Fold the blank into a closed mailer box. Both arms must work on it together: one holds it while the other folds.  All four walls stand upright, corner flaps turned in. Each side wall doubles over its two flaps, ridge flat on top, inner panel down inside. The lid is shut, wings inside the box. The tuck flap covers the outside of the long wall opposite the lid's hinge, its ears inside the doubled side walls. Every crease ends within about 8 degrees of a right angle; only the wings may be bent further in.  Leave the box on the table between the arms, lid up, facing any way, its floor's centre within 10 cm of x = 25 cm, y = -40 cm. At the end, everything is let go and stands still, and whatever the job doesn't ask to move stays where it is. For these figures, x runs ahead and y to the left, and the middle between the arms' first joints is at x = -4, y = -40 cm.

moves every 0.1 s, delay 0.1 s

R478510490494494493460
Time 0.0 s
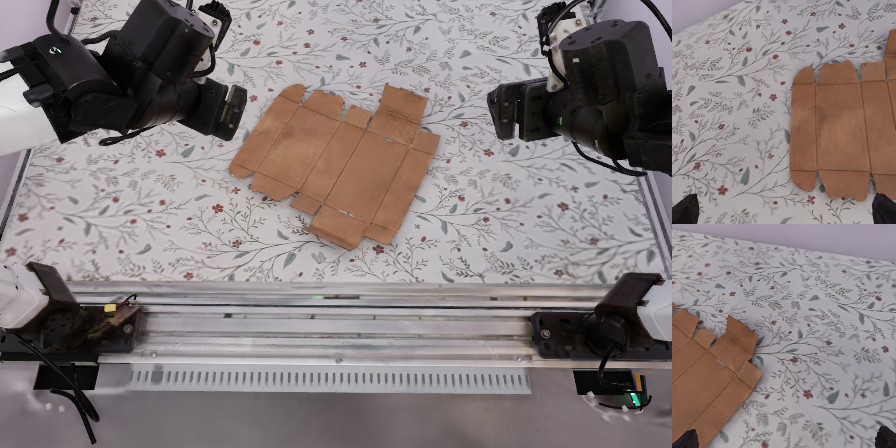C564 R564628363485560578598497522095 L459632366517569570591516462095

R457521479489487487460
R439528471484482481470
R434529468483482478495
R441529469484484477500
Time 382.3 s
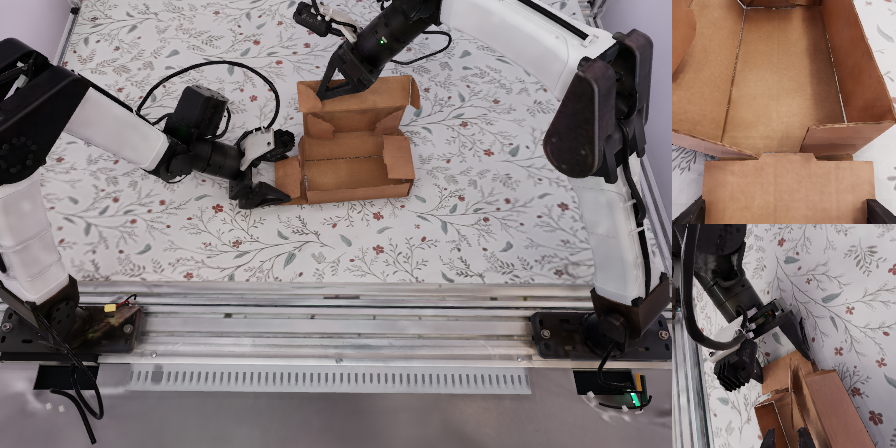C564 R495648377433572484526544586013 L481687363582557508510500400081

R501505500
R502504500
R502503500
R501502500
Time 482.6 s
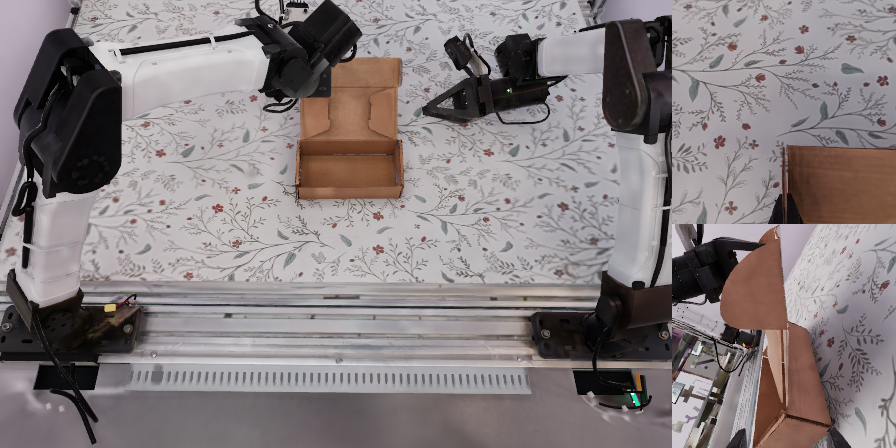C564 R540669390402510482500587550043 L484661400492571570600505506000

hold
R500502500
R500503500
R500503500
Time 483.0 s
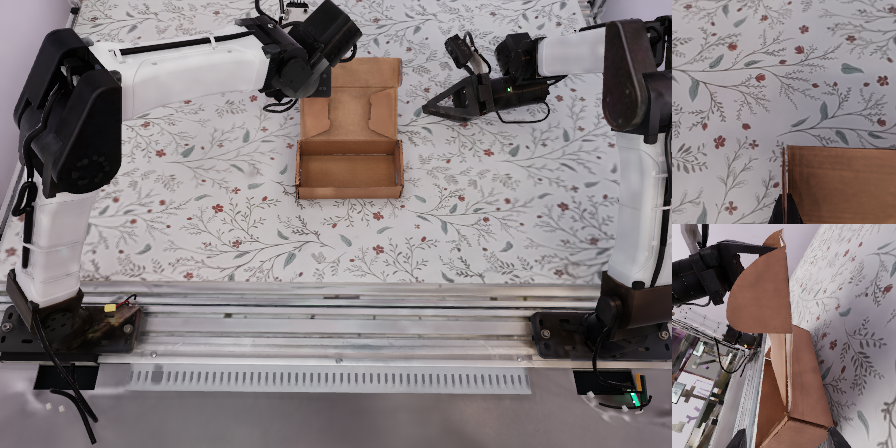C564 R540669390402509482499586550043 L484661400492571570600505506000

R500503499
R500503499
R500503499
R500503499
R500503499
R500503499
R492504498499500499493
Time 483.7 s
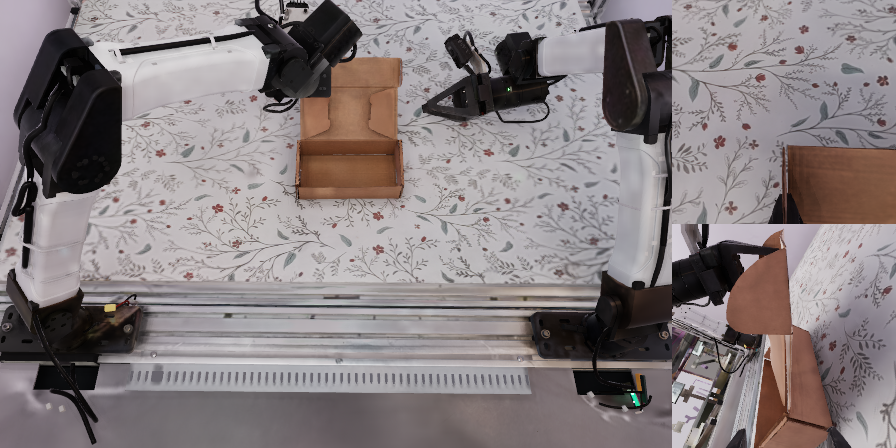C564 R540669390402509483499586551043 L484661400492571570600505506000

R483505497499500499493
R475504497500500499495
R471498504503500500500
R478494512506501500500
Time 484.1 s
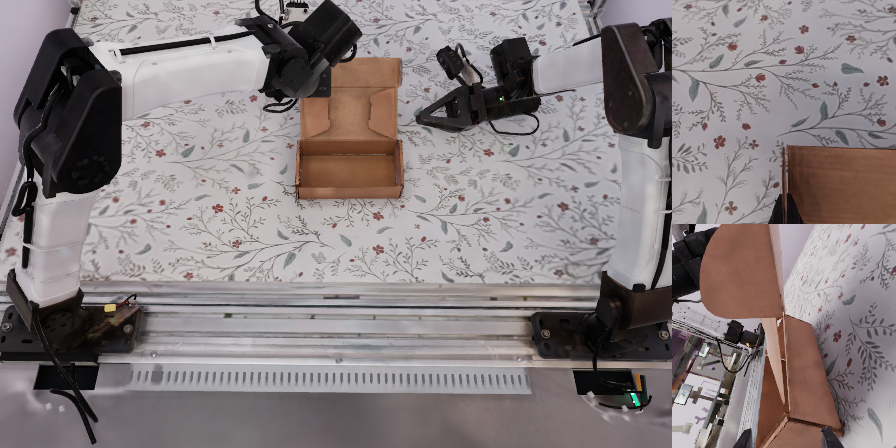C564 R536671386402509481499589546037 L484661400492571570600505506000

R482494515506502500500
R486496514505503499500
R486499510503503499500
R486502507502503498500
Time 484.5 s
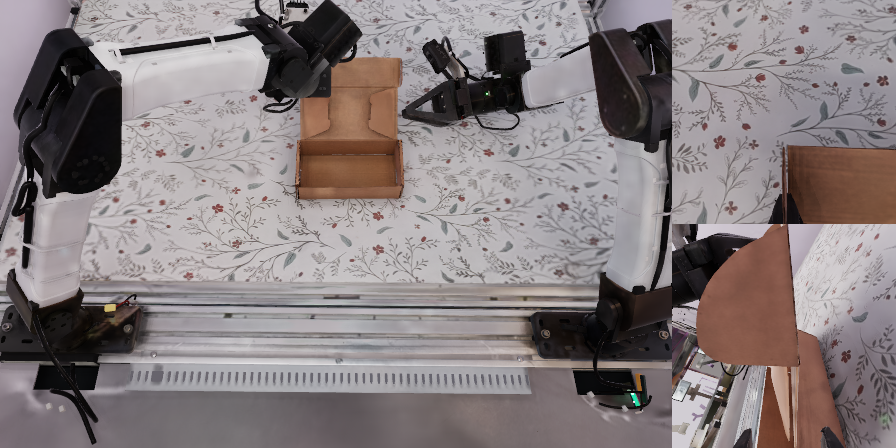C564 R530669388402508480497587549037 L484661400492571570600505506000

R487504506502503498500
R489505507501503498500
R492507506501503498500
R492509506500503498500
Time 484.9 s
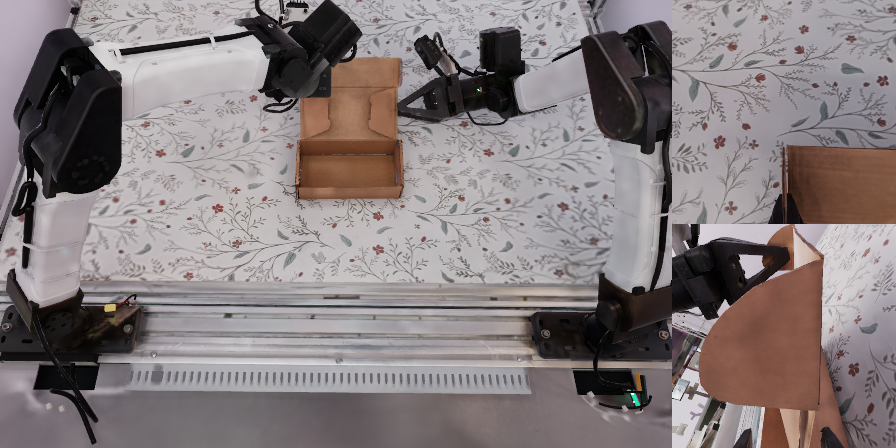C564 R527668388402508480496587550037 L484661400492571570600505506000

R491510505500504498500
R493511505500504498500
R495513505500504498500
R497513505500503498500
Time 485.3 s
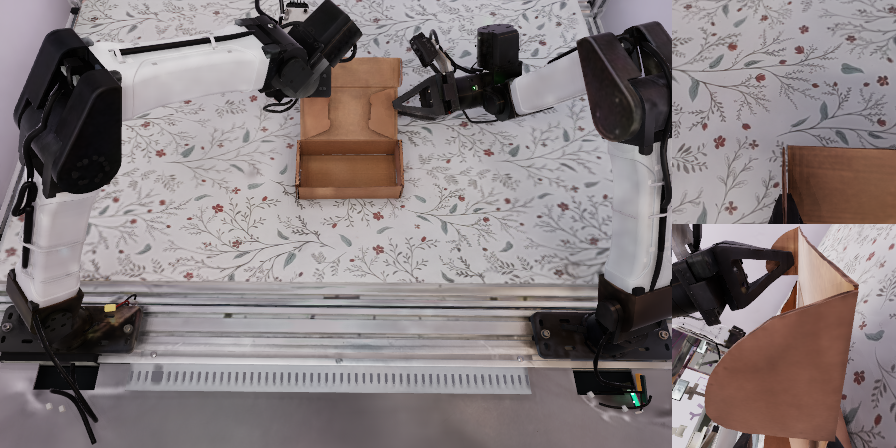C564 R525667388402508480496586550037 L484661400492571570600505506000

R499514505500503498500
R499515505499503498500
R499515505499503497500
R499515505499503498500
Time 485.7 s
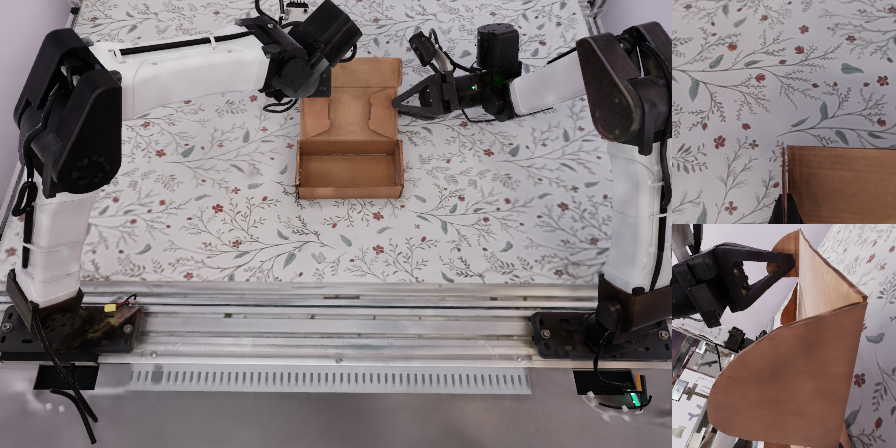C564 R524666388402508480497586551037 L484661400492571570600505506000

R499513503499502498500
R499508502
R499502501
R499498501
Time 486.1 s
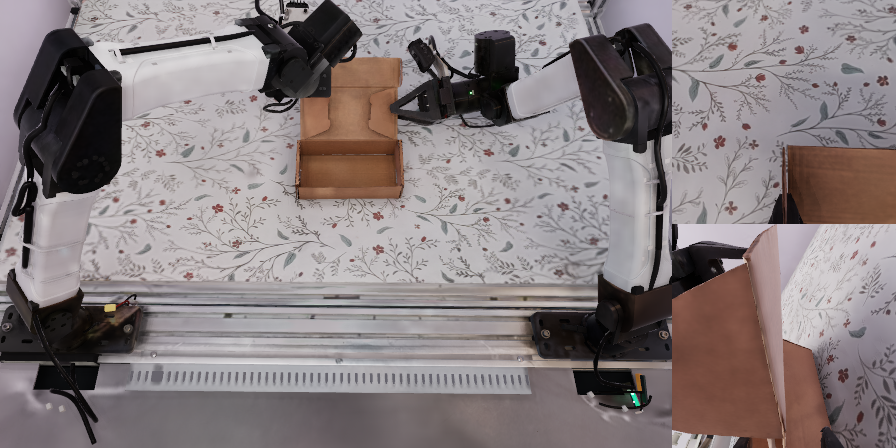C564 R524671389402510483500587549037 L484661400492571570600505506000

R499497500
R500497500
R500497500
R500497501
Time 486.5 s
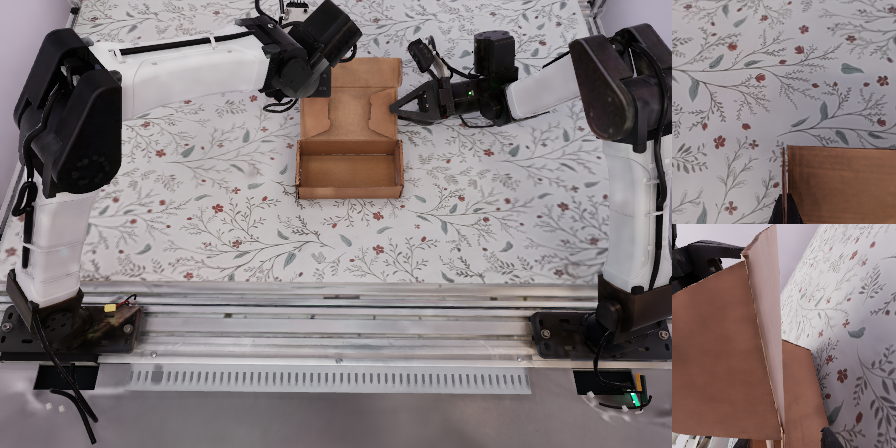C564 R524671389402510483500587550037 L484661400492571570600505506000

R500497501
R500497501
R500498500
hold
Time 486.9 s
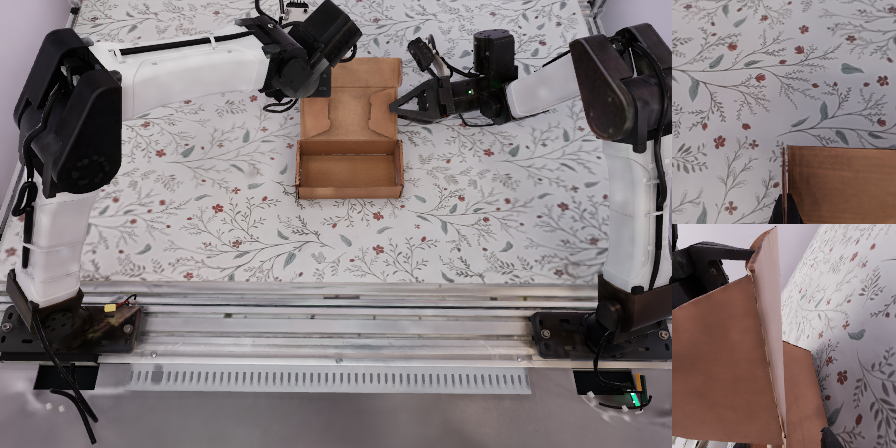C564 R524670389402510483500587550037 L484661400492571570600505506000

hold
R500497498500500500470
R499496498500500500469
R499496498500500500481
R499496498
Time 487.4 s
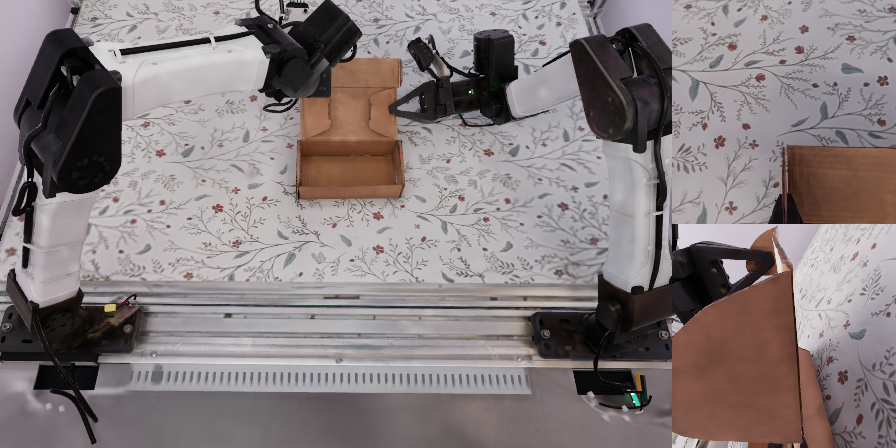C564 R524670389402510482500587550007 L484661400492571570600505506000

R499496498
R499496498
R499496498
R499496498
R499496498
R499497498
R499497498
R499497499
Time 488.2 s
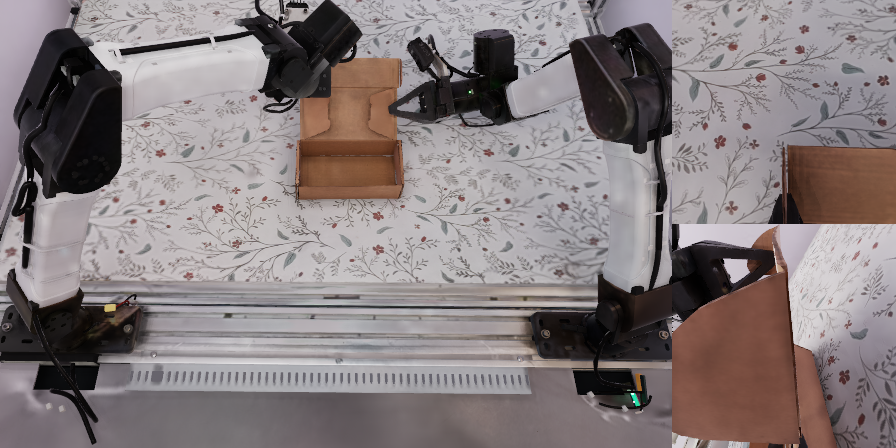C564 R524670389402510482499587550006 L484661400492572569600505506000

hold
hold
hold
hold
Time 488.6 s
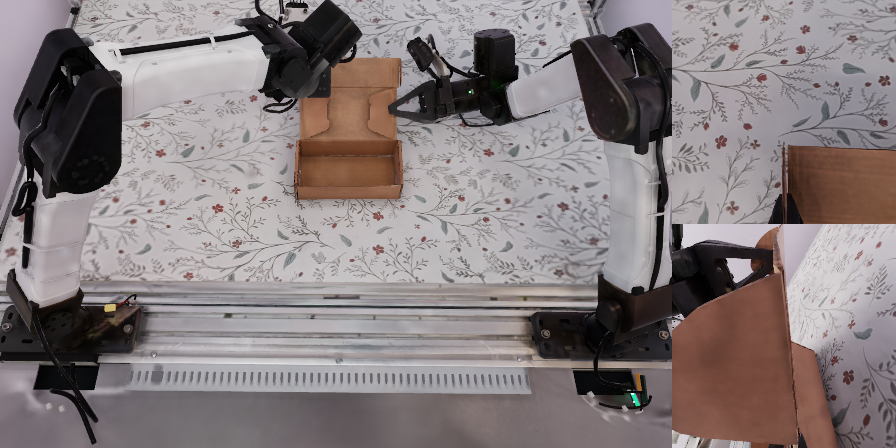C564 R524669388402510482499587550006 L484661400492571570600505506000

R500500501500501500507
L501500500499500500540
L501500500499500500540
L501500500499500500535
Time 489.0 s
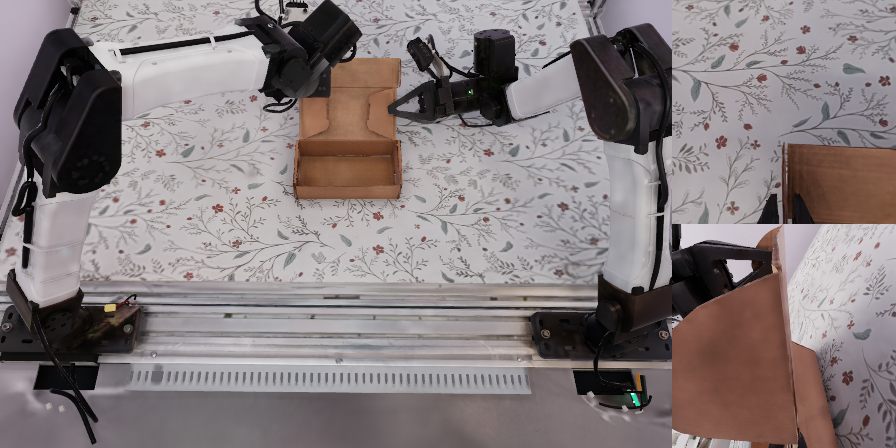C564 R523670388402510483500587550006 L484660400492571570600505506024

R502499501 L499503499499500500506
R502499500 L498505498
R502499500 L498505498
R502499500 L498505498
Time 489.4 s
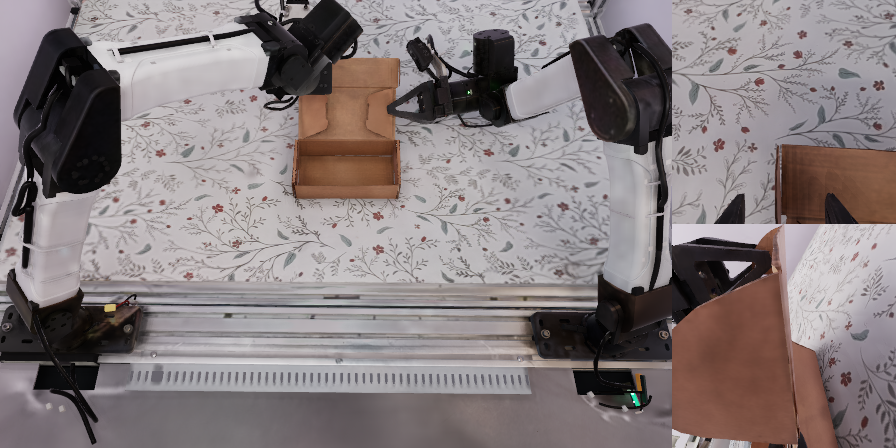C564 R523670389402510484501587550006 L485659400493571570600504506044

R502499500 L498505498
R502499500 L498505498
L498504498
L498502496
L498498493
L499493489
L499488487
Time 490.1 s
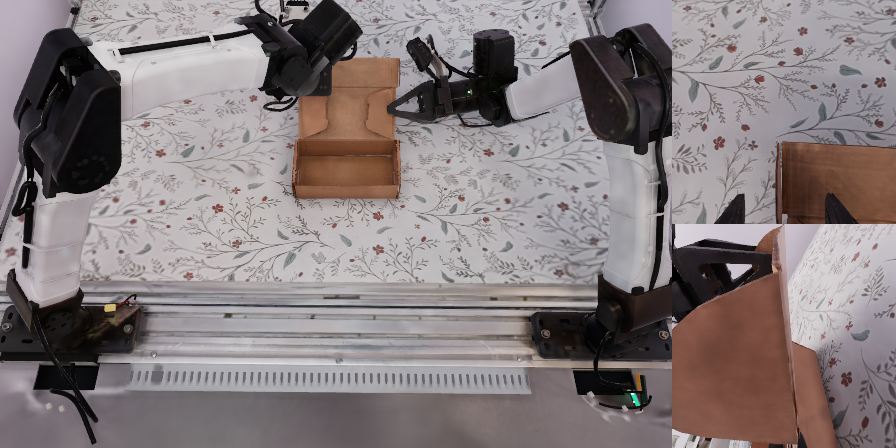C564 R523670389402510483501587550006 L484660400492572569600505506044

L501482483
L501476480
L501468479
L500461479503499498500
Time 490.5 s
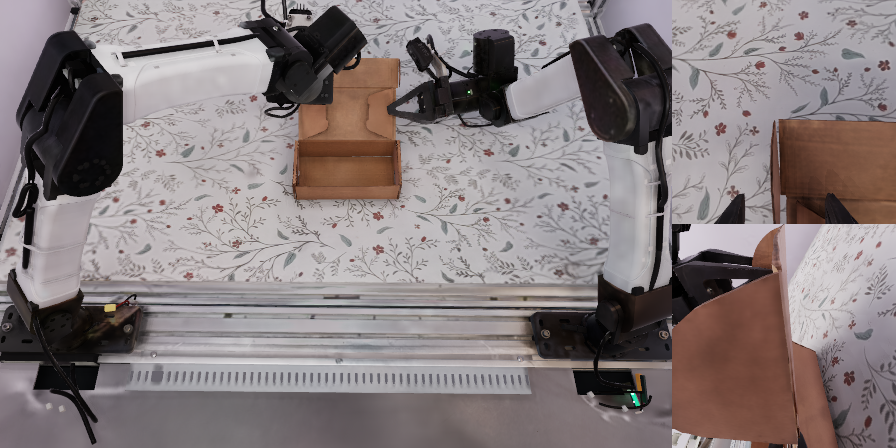C564 R523669388402510482500587550006 L485661396491574567600507505044

L498461485504499497500
L498464491505498497500
L497468497505498497500
L497472500505498498500
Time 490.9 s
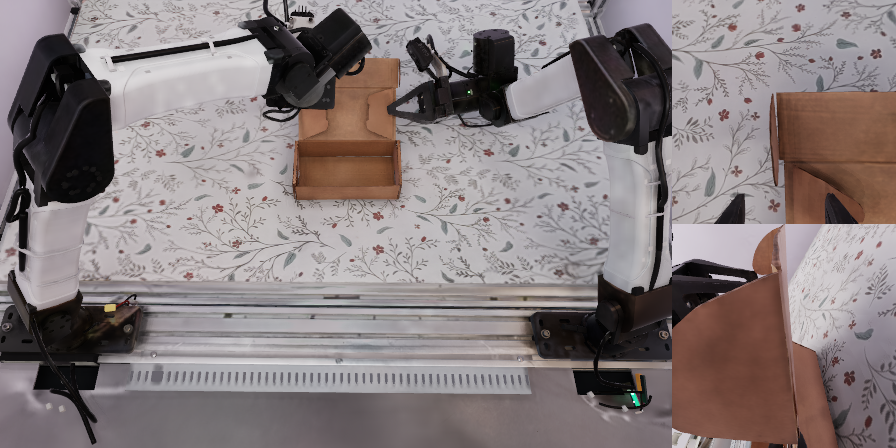C564 R523669388402510482500587550006 L486658391491575566600508505044

L498473500505498497500
L500472501506499497500
L501473502506499497500
L501477502505499497500
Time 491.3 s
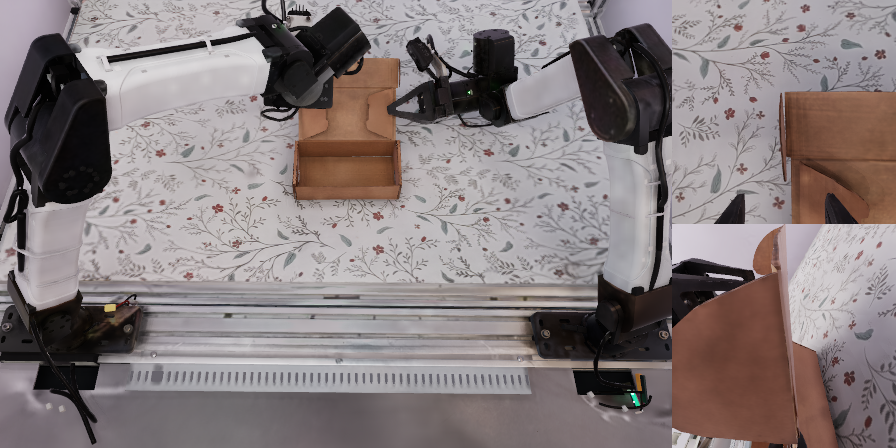C564 R523669388402510482500587550006 L485656391490574566600508506044

L501486501503499498500
hold
L499506499
L500508499
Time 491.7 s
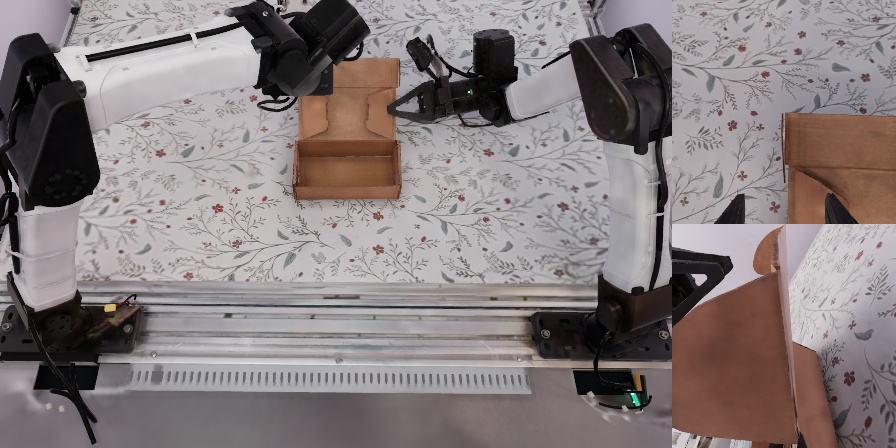C564 R523669388402510482500587550006 L485650391492571570600504507044

L501507500
L501507500
L501507500
L501507500
L501507500
L501507500
L501507500
L491503493500512500460
L481499485501524498460
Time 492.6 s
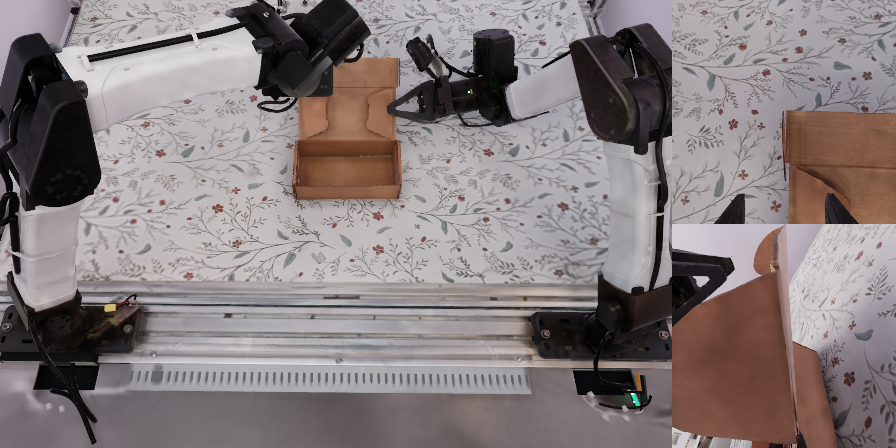C564 R523669388402510482500587550006 L485651391492571570600505507036

L472493478502534496472
L476470481505540490500
L487459489509542485500
L494468489509545486500
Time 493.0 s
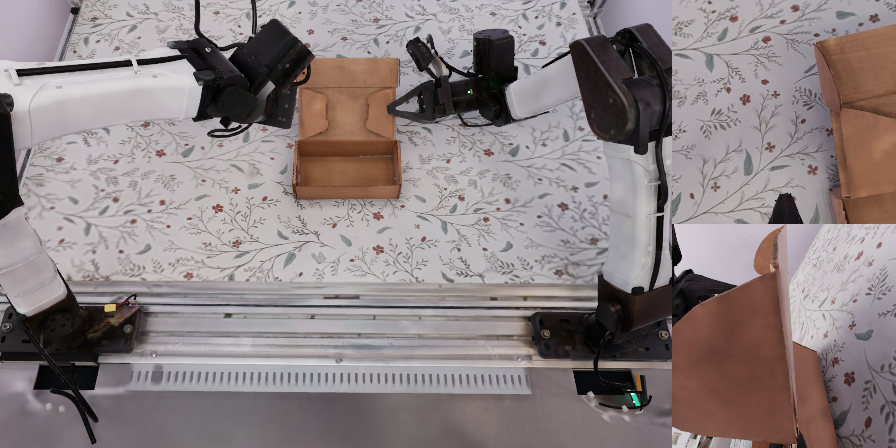C564 R523669388402510482500587550006 L473655382507575566598507482000

L498485484507547489500
L501495481506549491500
L502496479507549490500
L502493477508550489500
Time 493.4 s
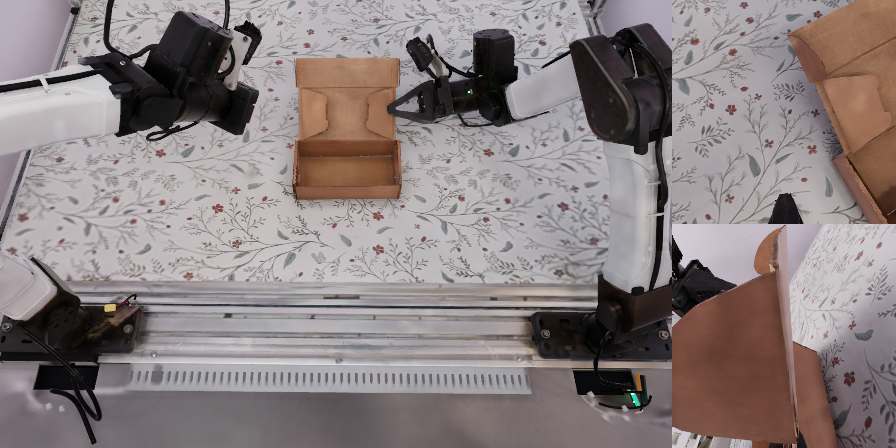C564 R523669388402510482500587550006 L466654378536572559586500449000

L502490475509550488500
L502489473509551488500
L504494471509552488500
L504499468508552488500
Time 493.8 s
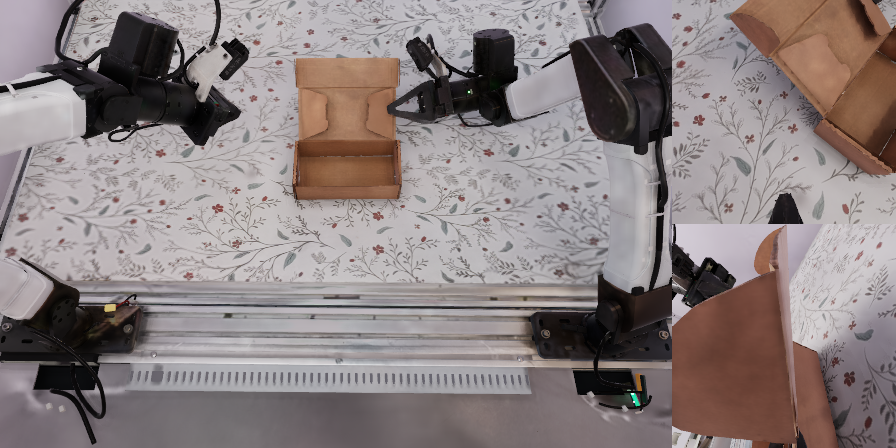C564 R523669388402510482500587550006 L463655374559568542560497420000

L513519465507552489500
L522538464504552490500
L521530471503539490500
L515511479504526490500
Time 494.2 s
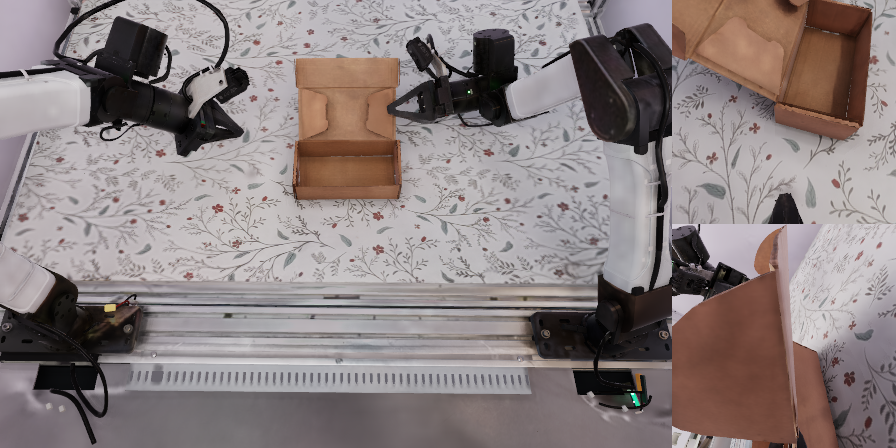C564 R523669388402510482500587550006 L464665368574565515523496403000

L510487488506516489500
L509480492506511489500
L507482494505508491500
L506483495504506491500
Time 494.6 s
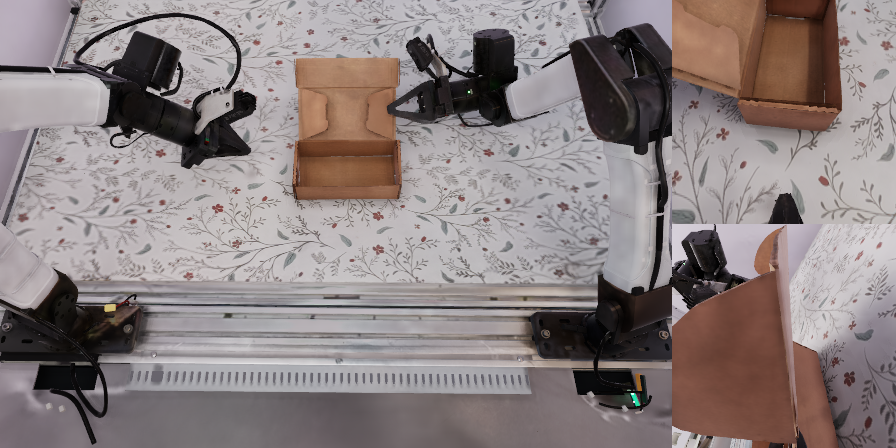C564 R523669388402510482500587550006 L466669365577563505510497401000

L505484496503505493500
L504486497502504494500
L503491497501502496500
L502496499
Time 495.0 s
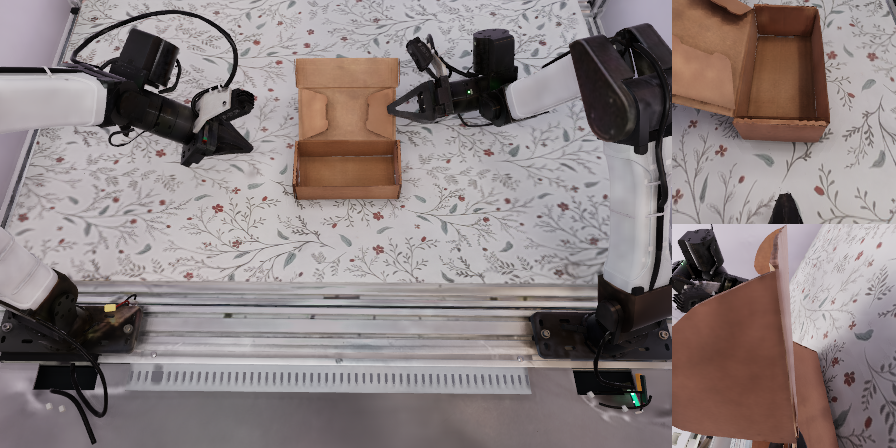C564 R523669388402510482500587550006 L467665364581559503504499400000

hold
hold
L499502500
L499502500
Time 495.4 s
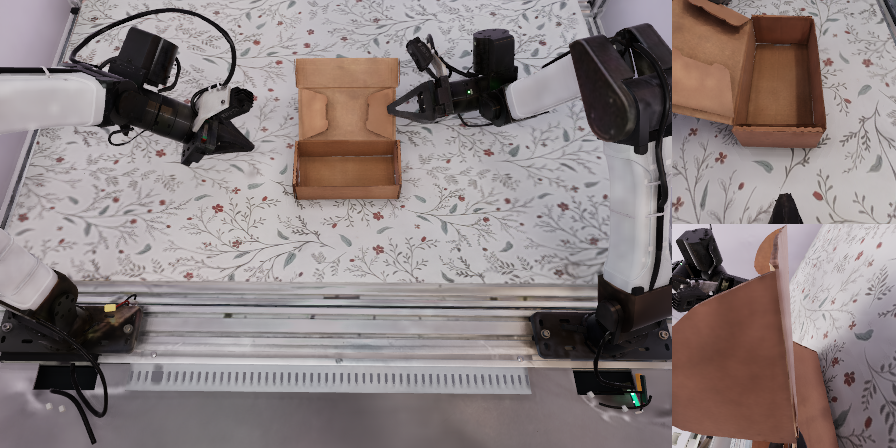C564 R523669388402510482500587550006 L468664363582557503503500400000

L499502500
L499502500
L499502500
L499502500
L499502500
L499502500
R500499499505500500500 L499502500
R500498497509500500500 L499502500
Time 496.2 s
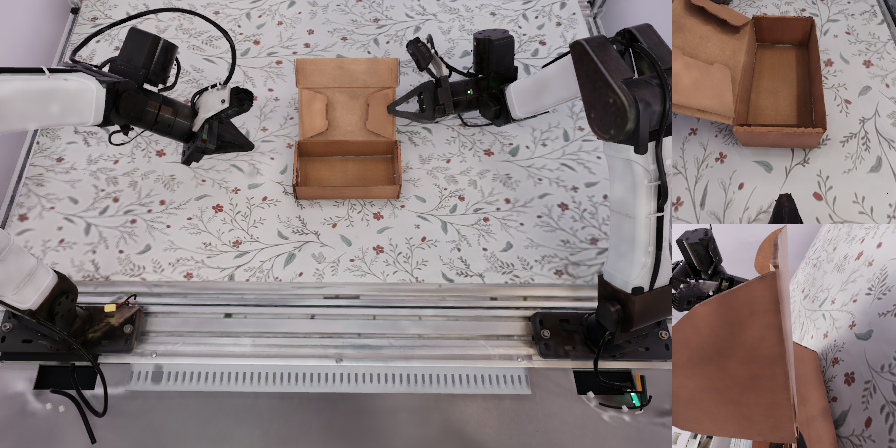C564 R523669388402510482500587550006 L468664363582557503504500400000

R500496496515500500500 L499502500
R500494495518500500500 L499502500
R501492493522501500500 L499502500
R501491492524501499500 L499502500
